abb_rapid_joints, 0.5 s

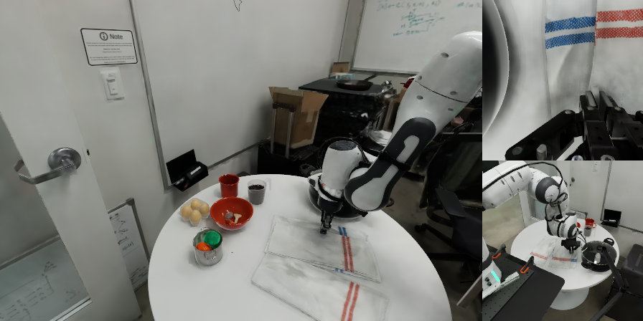R joints -22 71 5 -92 -28 163 -13, 591 -158 20, 2 -6 -100, -33 94 -6, 9. Camera 449 517 624, 53 -71 -46, -80 -60 0
MoveAbsJ [-21.9,70.8,5.1,-91.6,-27.8,163.1,-13.3], vmax, fine, tool0;
g_MoveTo 9.1;

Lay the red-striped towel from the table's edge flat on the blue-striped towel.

MoveAbsJ [-23.0,71.4,6.1,-89.5,-29.8,161.4,-13.1], vmax, fine, tool0;
g_MoveTo 0.0;
